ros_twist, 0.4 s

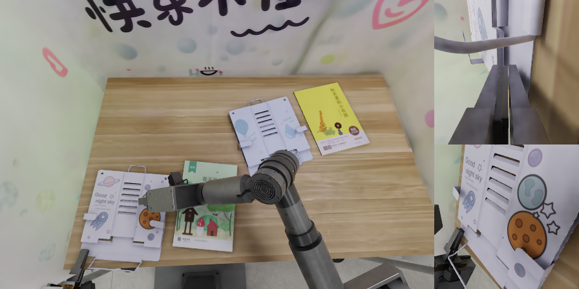R 397 71 85, 4 72 -70, 19 -69 -70, 79. L 271 266 14, 95 -8 -31, -31 2 -95, 0. Camera 331 -49 640, 35 -5 -94, -4 -100 4

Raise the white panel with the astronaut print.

right_twist: {linear: {x: 0.076, y: -0.015, z: -0.051}, angular: {x: 0.07, y: 0.39, z: -0.42}}
right_gripper: {position: 0.080}
left_twist: {linear: {x: 0.002, y: 0.002, z: 0.004}, angular: {x: 0.00, y: -0.05, z: 0.01}}
left_gripper: {position: 0.000}
